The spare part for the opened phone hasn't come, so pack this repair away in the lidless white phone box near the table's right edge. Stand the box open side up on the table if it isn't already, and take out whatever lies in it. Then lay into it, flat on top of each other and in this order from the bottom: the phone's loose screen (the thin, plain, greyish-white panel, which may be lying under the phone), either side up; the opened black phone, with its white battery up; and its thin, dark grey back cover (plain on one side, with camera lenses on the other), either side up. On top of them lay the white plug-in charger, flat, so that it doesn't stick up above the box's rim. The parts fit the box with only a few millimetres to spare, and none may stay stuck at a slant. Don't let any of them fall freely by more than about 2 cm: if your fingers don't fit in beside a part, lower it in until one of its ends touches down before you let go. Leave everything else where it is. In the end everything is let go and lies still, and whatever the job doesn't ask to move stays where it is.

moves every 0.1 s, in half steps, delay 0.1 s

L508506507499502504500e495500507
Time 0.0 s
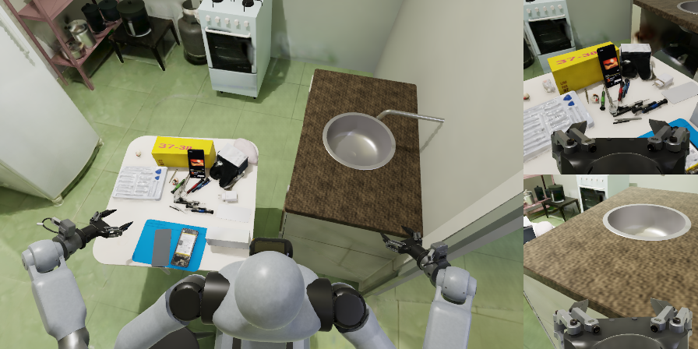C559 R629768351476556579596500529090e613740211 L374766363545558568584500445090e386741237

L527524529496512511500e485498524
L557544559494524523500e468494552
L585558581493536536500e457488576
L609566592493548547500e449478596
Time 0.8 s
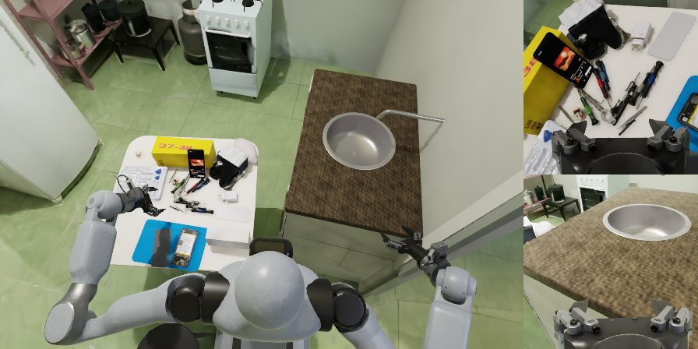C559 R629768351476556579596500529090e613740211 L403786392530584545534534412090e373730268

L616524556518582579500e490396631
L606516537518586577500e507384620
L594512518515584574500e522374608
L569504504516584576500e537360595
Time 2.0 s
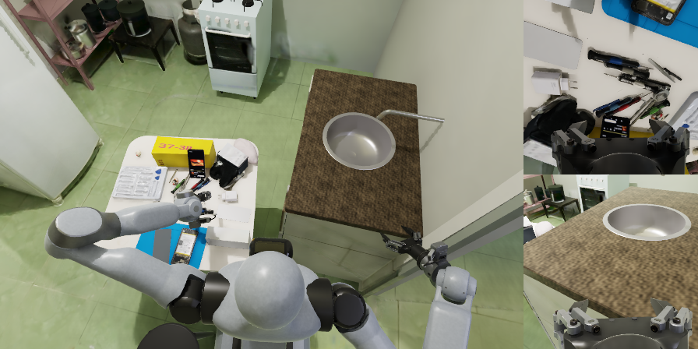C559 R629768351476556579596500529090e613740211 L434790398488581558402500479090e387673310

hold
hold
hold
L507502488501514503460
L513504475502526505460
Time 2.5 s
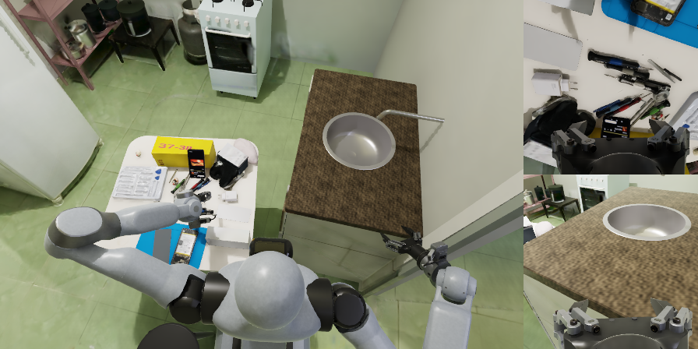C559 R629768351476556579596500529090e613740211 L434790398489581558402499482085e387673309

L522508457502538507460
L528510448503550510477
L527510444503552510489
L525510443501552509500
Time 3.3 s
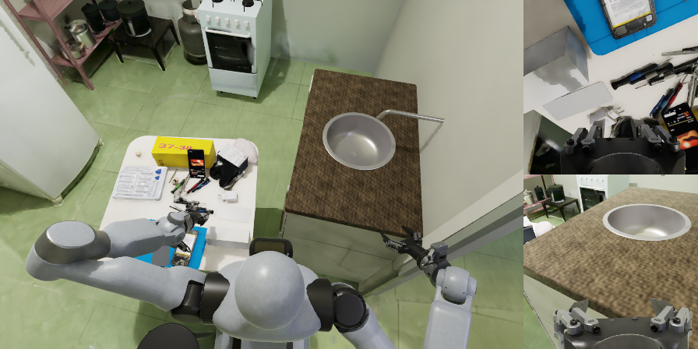C559 R629768351476556579596500529090e613740211 L446793380522578559416485552038e391662296

L524510447503552510500
L523510451503550510500
L522508453504550512500
L523510451504552512500
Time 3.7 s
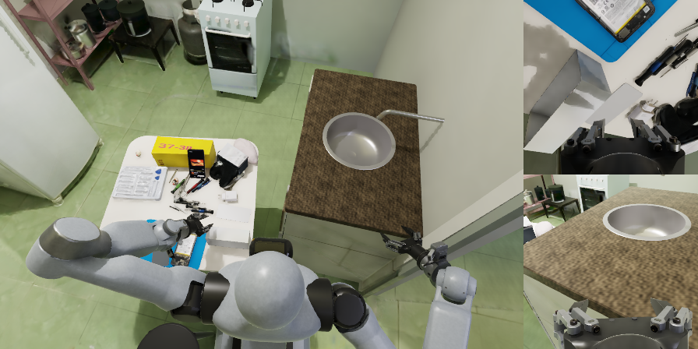C559 R629768351476556579596500529090e613740211 L452794369538578549445477580038e395657297

L524508451503554510500
L524508451503552510500
L524508453505552510500
L528508453505554510500
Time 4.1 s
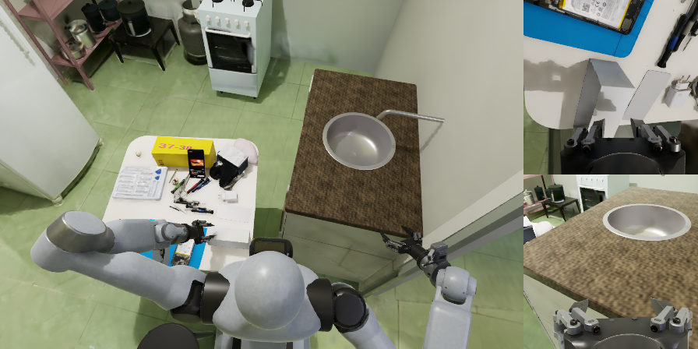C559 R629768351476556579596500529090e613740211 L458796358549581533483471594038e399654300

L521504465504540508500
L517502477502528505500
L509502488501514503500
L503500497
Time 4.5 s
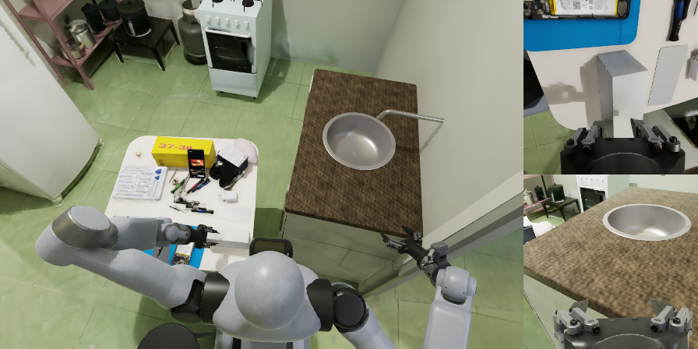C559 R629768351476556579596500529090e613740211 L462797351552583522510469595038e400654302

hold
hold
L512510507
L524520515499502497500
L525522513
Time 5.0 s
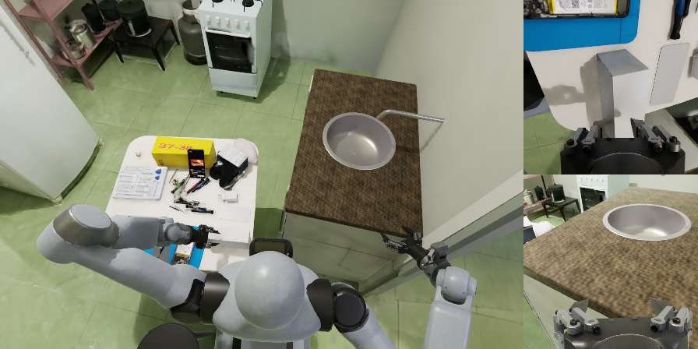C559 R629768351476556579596500529090e613740211 L463799351552583521511469595038e400655304

L517520511
L514516507
L511512506
L508502518509500499491
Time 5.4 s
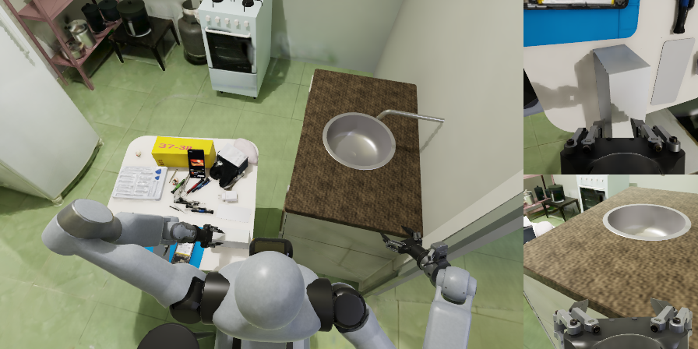C559 R629768351476556579596500529090e613740211 L467803353553583520511470595038e397660309

L506494530518500498491
L508492535518500496488
L507496539518498496492
L506498543518498496489
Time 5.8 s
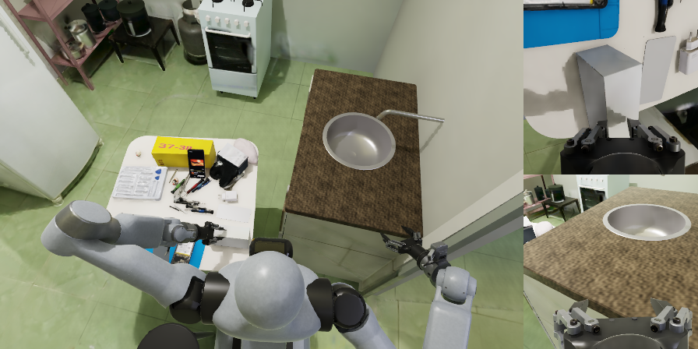C559 R629768351476556579596500529090e613740211 L468802361554578531511457590025e394663310

L506500541518500496492
L506502543518500498490
L506504543518500498494
L504502523511500498485
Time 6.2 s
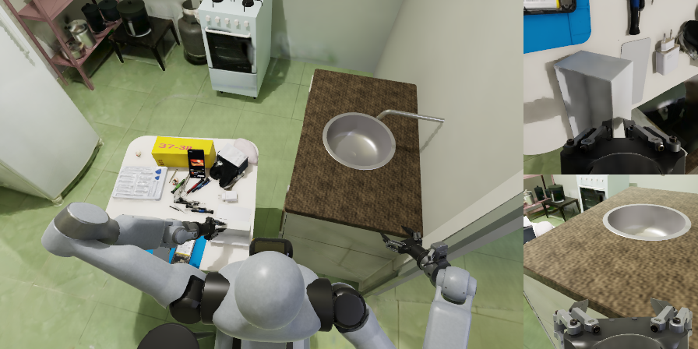C559 R629768351476556579596500529090e613740211 L469802368555574540510447584015e391668311

L500500504503498499487e512494515
L500500496500500500494e514488514
hold
hold
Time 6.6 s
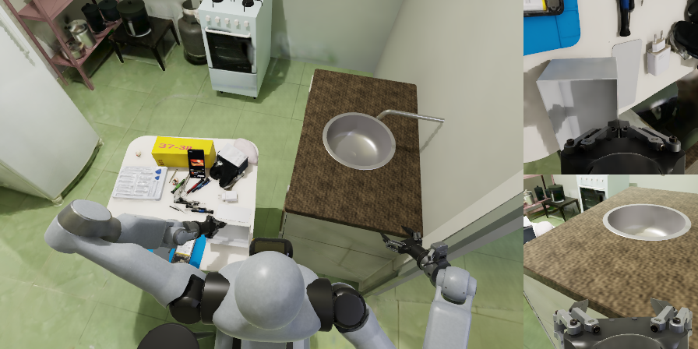C559 R629768351476556579596500529090e613740211 L469802370555572542510444582002e392668313

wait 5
L500504500487500501499
L500508500473500503499
L499516508464500506499
L500528506455500507499
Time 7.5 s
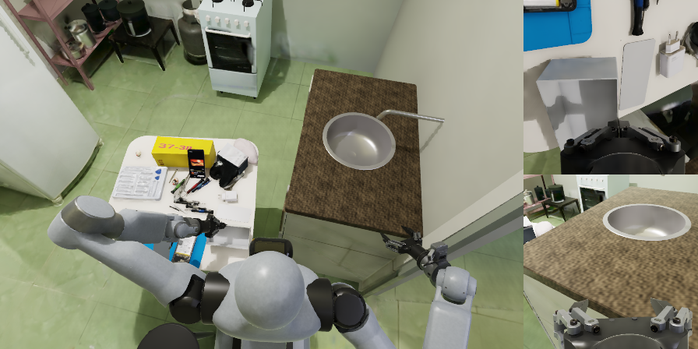C559 R629768351476556579596500529090e613740211 L469804368554578531509458590002e395666317

L502534505453502506499
L501538503453502506499
L499532504464502506499
L498524506475502504499
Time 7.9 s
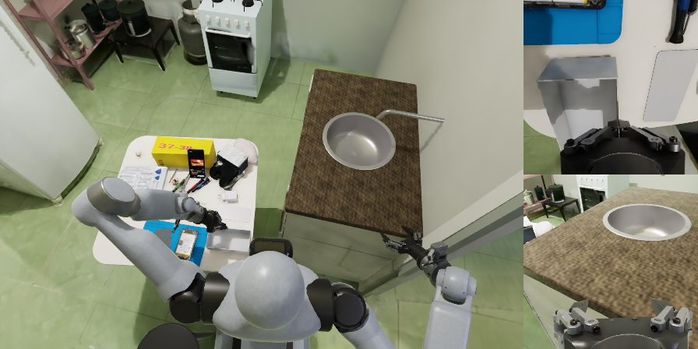C559 R629768351476556579596500529090e613740211 L469811366551586501511492599002e404667330

L499512504487500501499
L500504506
hold
hold
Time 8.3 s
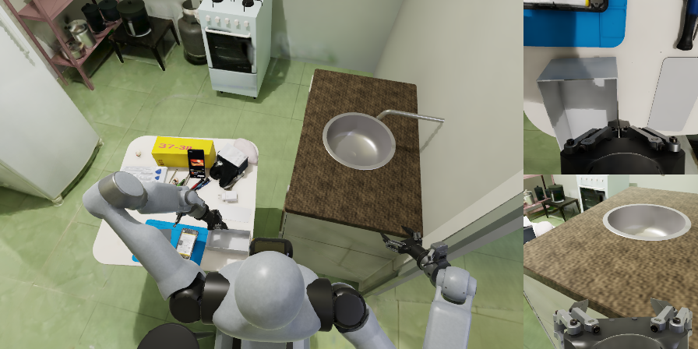C559 R629768351476556579596500529090e613740211 L469814367550586494511501599002e407670336

hold
L499502502
L499508502
L499510502
L499510502
L499510502
L499510502
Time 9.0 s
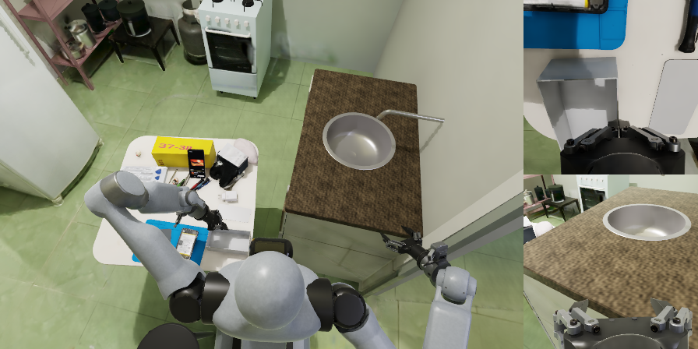C559 R629768351476556579596500529090e613740211 L469815367550586494511501599002e407671337

L500500500
hold
hold
hold
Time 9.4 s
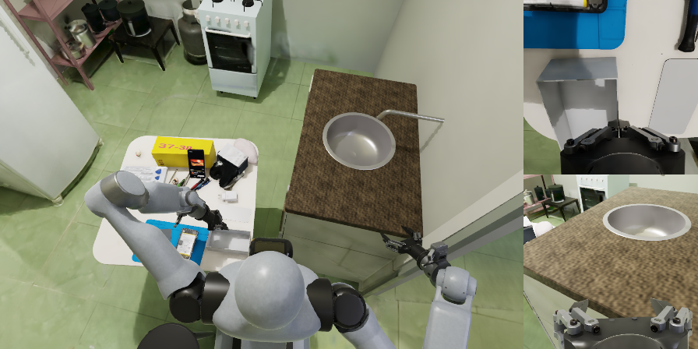C559 R629768351476556579596500529090e613740211 L469815367550586494511501599002e407671337

hold
L500500500500500500519
L500500500500500500519
L500500500500500500515
L500500500
hold
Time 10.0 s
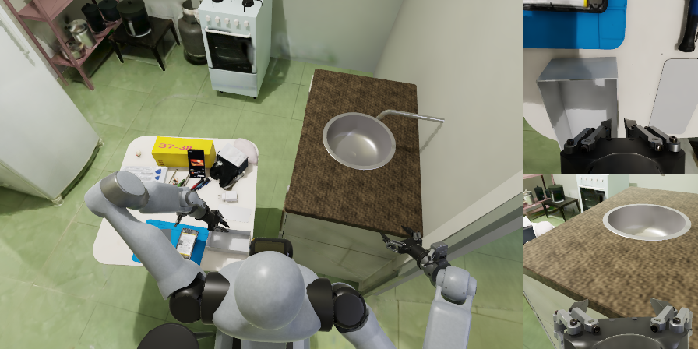C559 R629768351476556579596500529090e613740211 L469815367550586494511501599019e407670336

L500500500
L500500500
L499470502500500504500
L499442502502502507500
L531440537505506525540
L556454568507506545540
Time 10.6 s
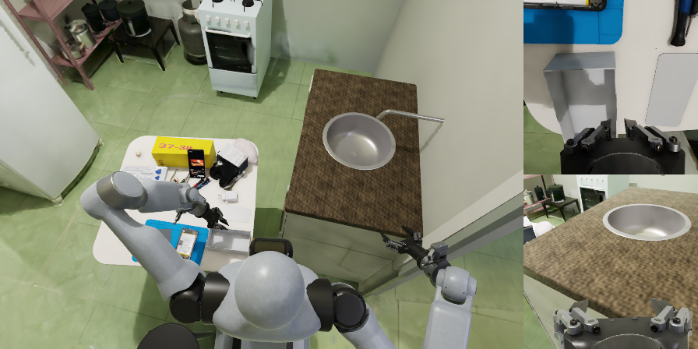C559 R629768351476556579596500529090e613740211 L470808370541591495510501599031e416664336

L583472586509512550540
L583494593509510550531
L568530570508508537520
L550552550506506524509e569556562
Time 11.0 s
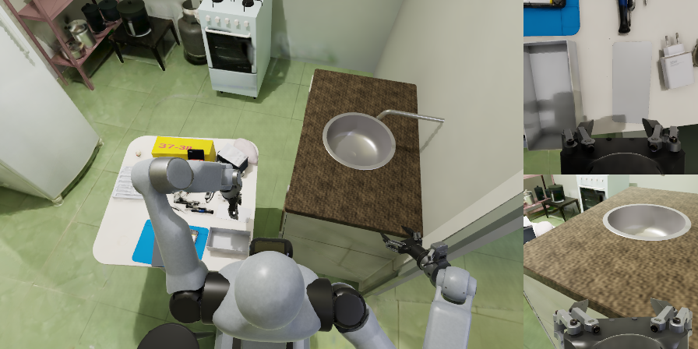C559 R629768351476556579596500529090e613740211 L483805385510600498515500599075e441658344

L520566520501502513500e510566555
L517564506
L506550500499500502500
L502534501e472542524
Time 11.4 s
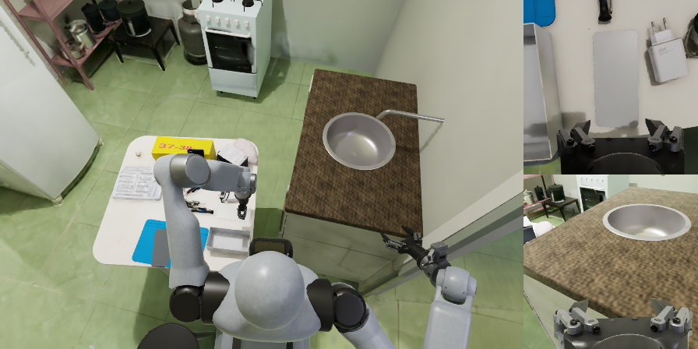C559 R629768351476556579596500529090e613740211 L487818389501600500516500599081e448668354

L504516501e467530513
L507504498
L506498500
hold
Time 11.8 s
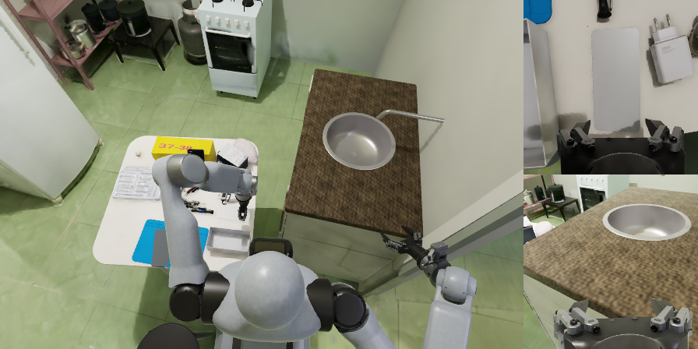C559 R629768351476556579596500529090e613740211 L487821389500600500517500599081e445673357

hold
L502504501
L502510501
L500512500e473524509
L500510500500502500500e467526507
L506510496
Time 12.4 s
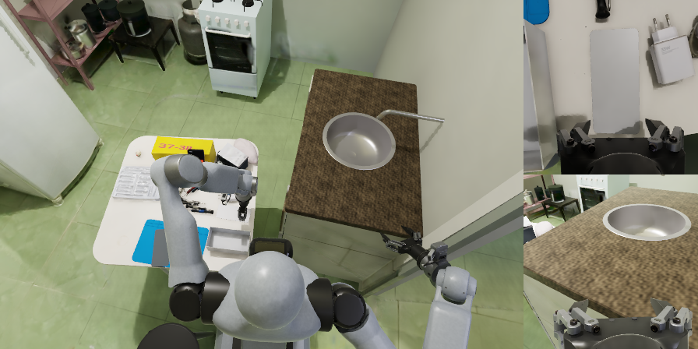C559 R629768351476556579596500529090e613740211 L486822390499600501517500599081e443675357

L505510498
L500512500
L500508500e483516505
L500508500e482518504
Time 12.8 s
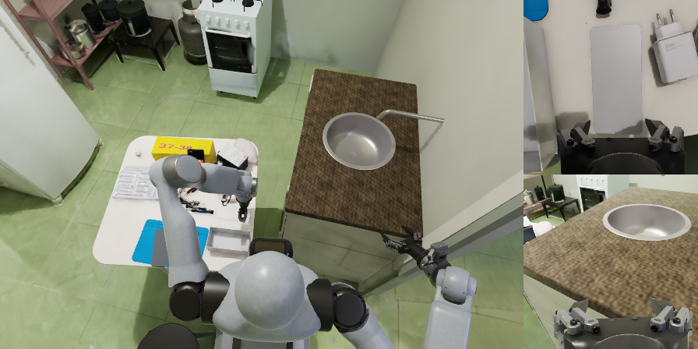C559 R629768351476556579596500529090e613740211 L487824389499600500517500598081e441678359

L503510497
L503510499
L502508501
L501508503
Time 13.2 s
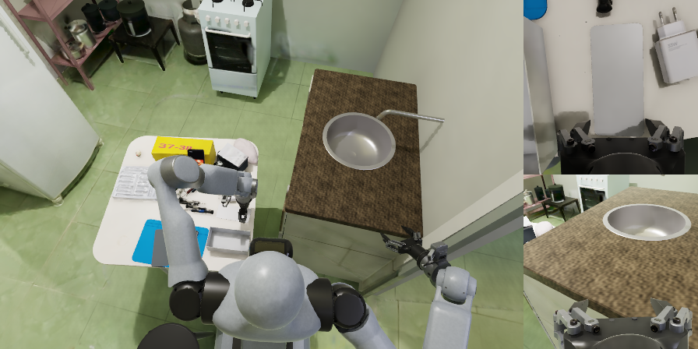C559 R629768351476556579596500529090e613740211 L487826389500600500517500598081e439680359

L502508501
L500500500
hold
hold
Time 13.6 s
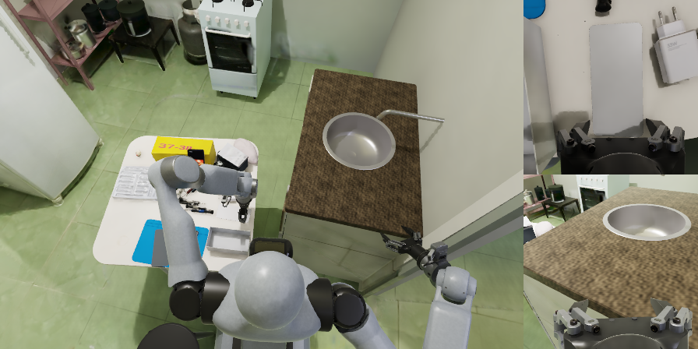C559 R629768351476556579596500529090e613740211 L487826389500600500517500599082e439680359

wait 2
L499500502500500500489
L499500502500500500489
L499502502500500500460
L500502500500500500460
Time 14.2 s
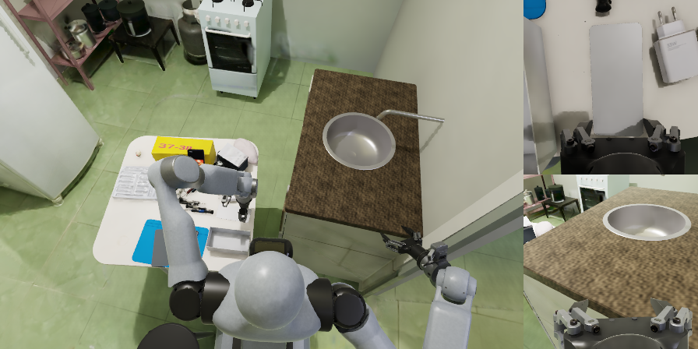C559 R629768351476556579596500529090e613740211 L487826389500600500517500598074e439680359

L500504500500500500460
L500504500500500500460
L500504500500500500460
hold
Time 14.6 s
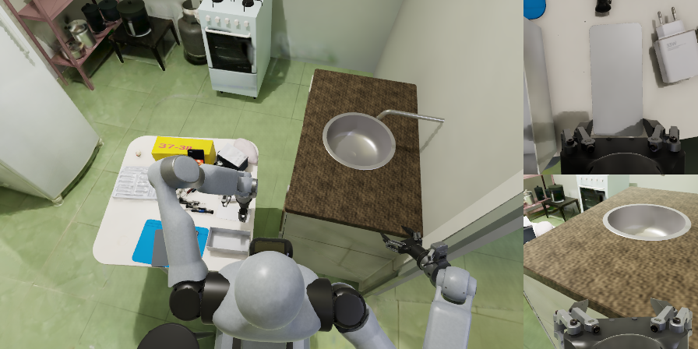C559 R629768351476556579596500529090e613740211 L487826389500600500517500598073e438679359

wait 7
L500470500
L500438500499500497490
L501392498500498494490
L502368494499498491490
L499392446498496478490
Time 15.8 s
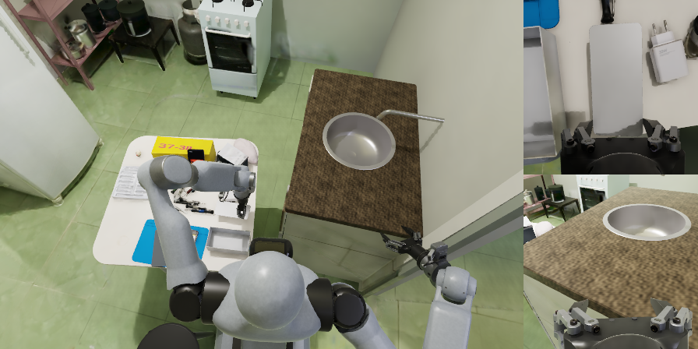C559 R629768351476556579596500529090e613740211 L486811388502600499517501599073e433671352

L491430398497494467490
L482470359494496466490e372484401
L484486353494496466490e378502397
L485496379493496474490
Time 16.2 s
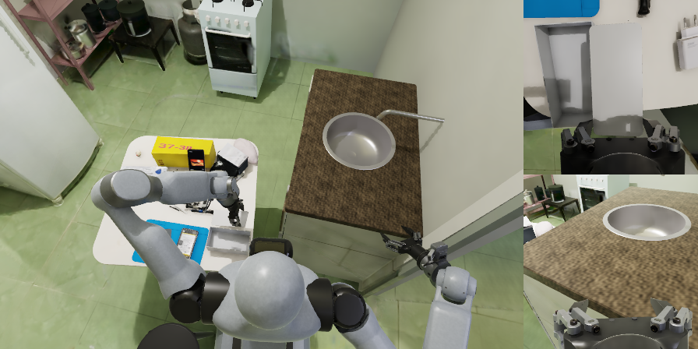C559 R629768351476556579596500529090e613740211 L484798369525597498513498599073e412664334

L491498414494496481490
L496498460497498490490
L499498485
hold
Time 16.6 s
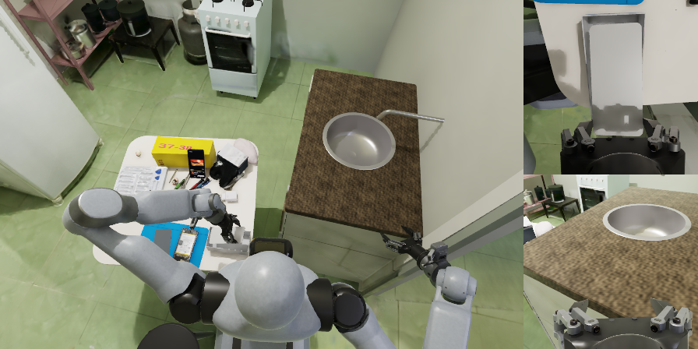C559 R629768351476556579596500529090e613740211 L483797355536593496511500599073e398667323

hold
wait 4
L499512497
L500524496
L499542497
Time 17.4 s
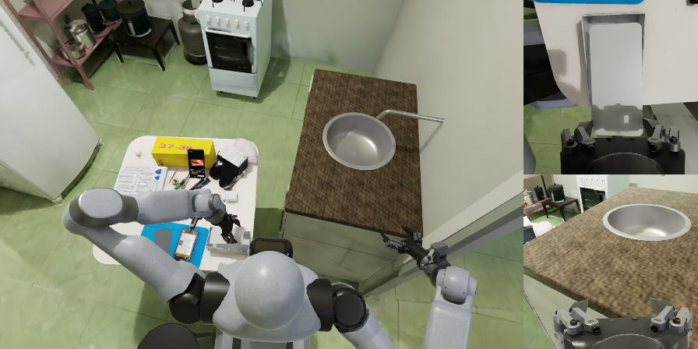C559 R629768351476556579596500529090e613740211 L483798354536593496511500599073e398668324

L499552497
L496552499
L497550501
L497540501
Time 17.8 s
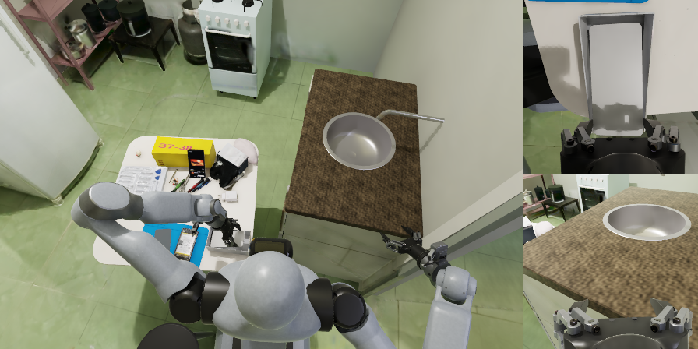C559 R629768351476556579596500529090e613740211 L483808354536593496511500599073e399672329

L497528501
L499518504
L499512504
L499506504
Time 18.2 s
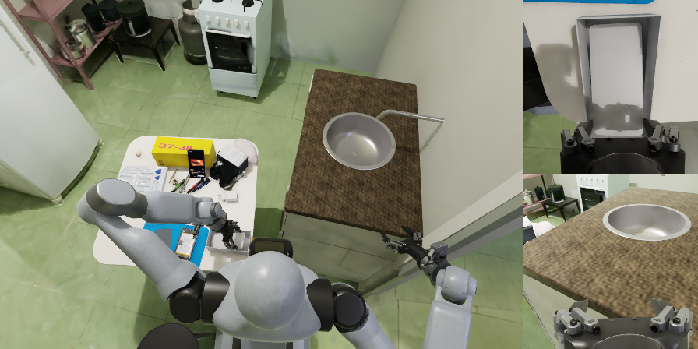C559 R629768351476556579596500529090e613740211 L482813354536593495511501599073e400675333

L500504504
L500502504
hold
hold
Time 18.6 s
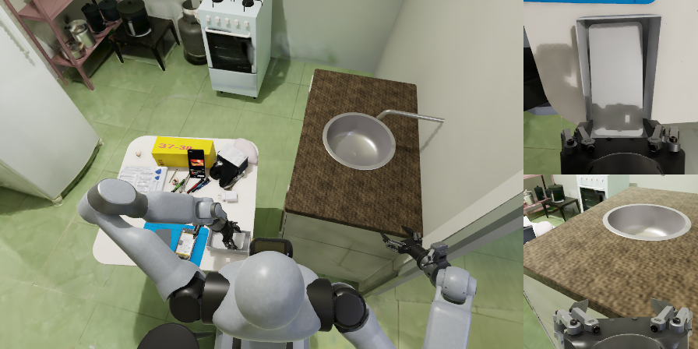C559 R629768351476556579596500529090e613740211 L482814354536593495511501599073e400675334

hold
hold
hold
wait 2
L500500500500500500514
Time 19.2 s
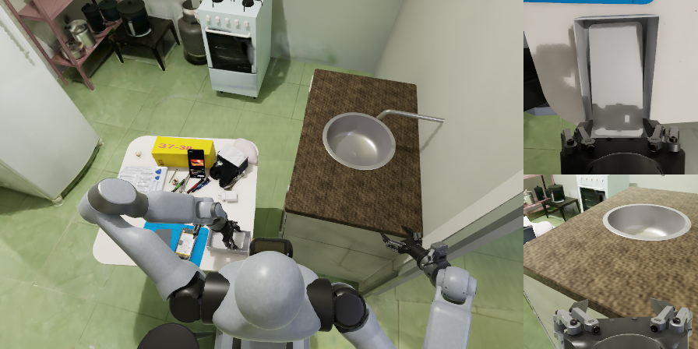C559 R629768351476556579596500529090e613740211 L482814354536593496511500599073e400675334

L500500500500500500507
L500500500500500500505
hold
hold
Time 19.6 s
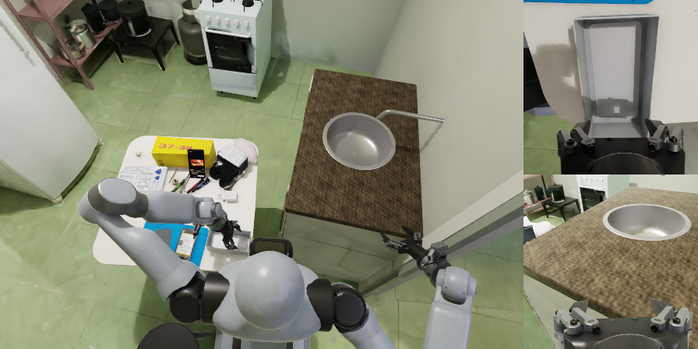C559 R629768351476556579596500529090e613740211 L482814354536593496511500599080e400675333

hold
L496472500499486502500
L493442502500472506500
L464446506497456509500
L433464507494446511500
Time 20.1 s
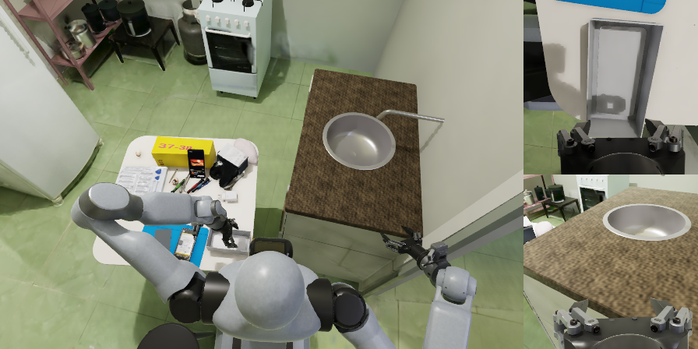C559 R629768351476556579596500529090e613740211 L480807355532595500495502600080e398672327

L410484512491440512510
L404494511491440512510e491470443
L401500514491440512508e512454457
L392500515490440515500
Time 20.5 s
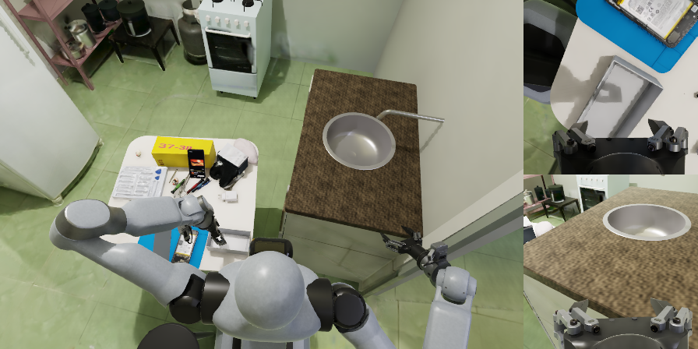C559 R629768351476556579596500529090e613740211 L462804357523597506453506588088e392669314

L392502515490440515500
L398500517491440512500e531456486
L398500516491438512500e552444504
L386502520492440516500
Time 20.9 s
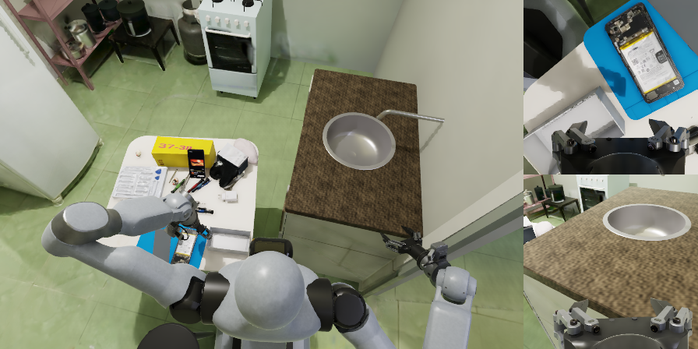C559 R629768351476556579596500529090e613740211 L441804360511599506419506558089e395662310

L405528514491446514500
L421550511490450511500e534502564
L456566503492470505500e532514576
L478570501496486505500
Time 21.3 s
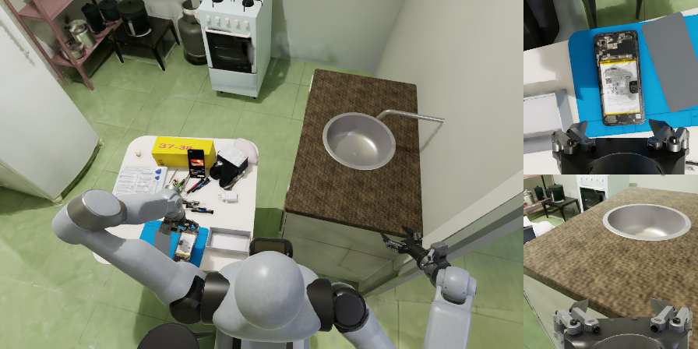C559 R629768351476556579596500529090e613740211 L424811363501600502403501524089e401659317

L498556493497492501500
L502540494
L503520499
L503506499
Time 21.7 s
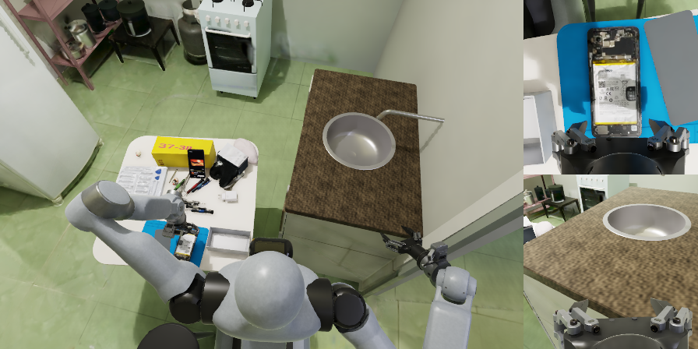C559 R629768351476556579596500529090e613740211 L422821363500600500402500519089e402665325

hold
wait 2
L502512501
L504522500501498498500
L503522497
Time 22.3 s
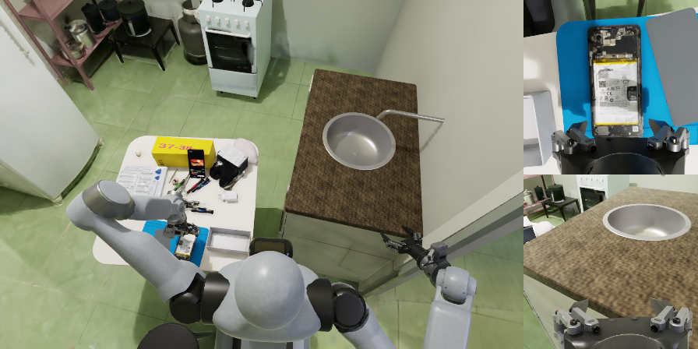C559 R629768351476556579596500529090e613740211 L423822363500600501402500519089e402666326

L501518498
L500508500500500500460
L500502500500500500460
L502500501500500500460
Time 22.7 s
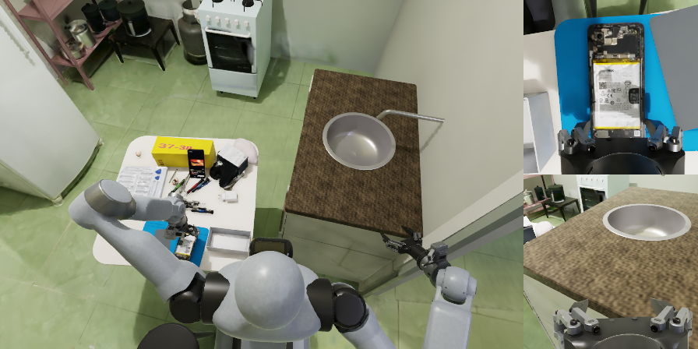C559 R629768351476556579596500529090e613740211 L423825363500600500402500518079e401668328

L500500500500500500460
L500500500498500499460
hold
hold
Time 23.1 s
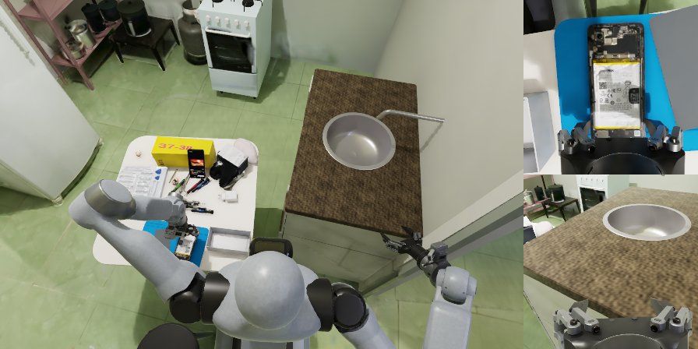C559 R629768351476556579596500529090e613740211 L423825363500600500402500518079e401668328

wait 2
L501470498503506499490
L500442500504512500490
L502404501506518500490
L504380500507524498490
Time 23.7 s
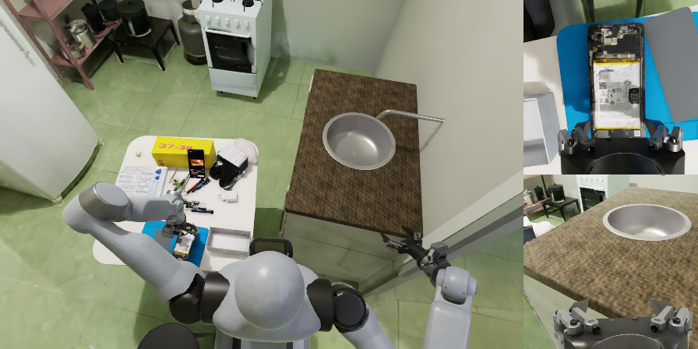C559 R629768351476556579596500529090e613740211 L423817363501600502403501524079e402663322

L532400499509538493490e535426423
L557430496510550489490e535448445
L576464485509554486490
L586484487510552485490
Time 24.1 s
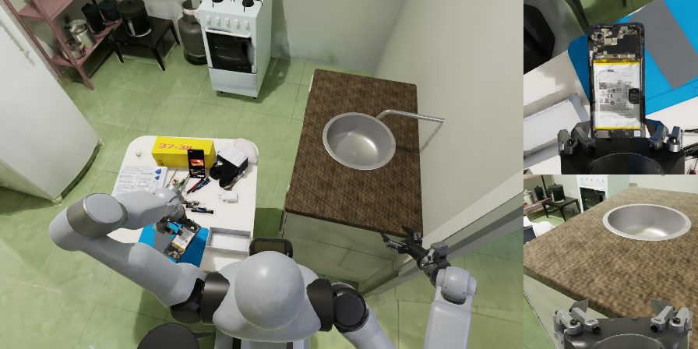C559 R629768351476556579596500529090e613740211 L432799362508599507416504554079e407651309

L594492483508552484490
L593494485510554485490
L593494485510554485490
L594494482508554484490e504508525
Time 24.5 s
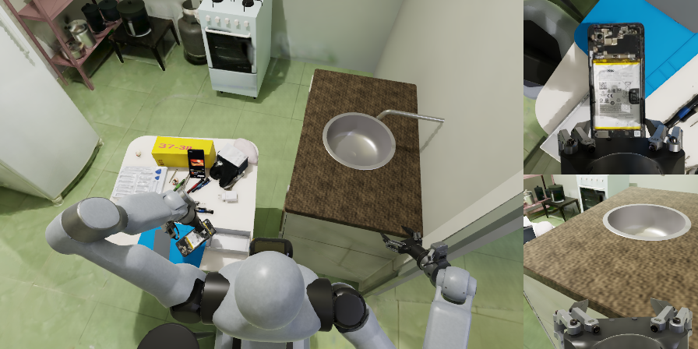C559 R629768351476556579596500529090e613740211 L450797360522597508444506583079e405651308

L594494483507556486490e509508533
L589496484507556486490
L590494487508554484490
L590494488507554486490
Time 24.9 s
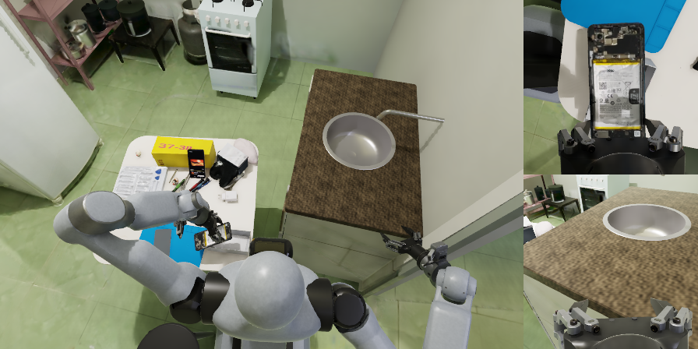C559 R629768351476556579596500529090e613740211 L469796356535594502483504598079e406653314

L569496492506542489490
L549498495505528493490
L525498496501514496490
L509498499
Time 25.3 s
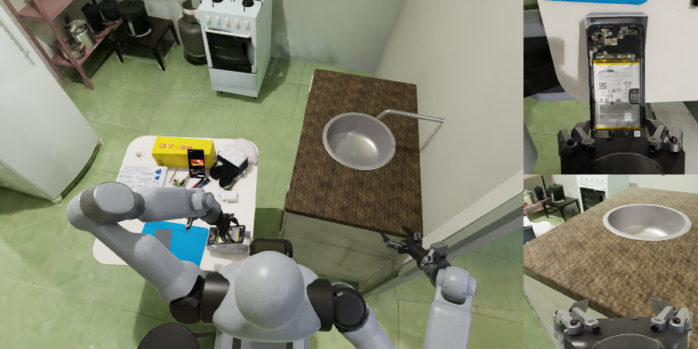C559 R629768351476556579596500529090e613740211 L482795354541591495509501600079e409656321

hold
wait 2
L497512501
L497524501
L495540502
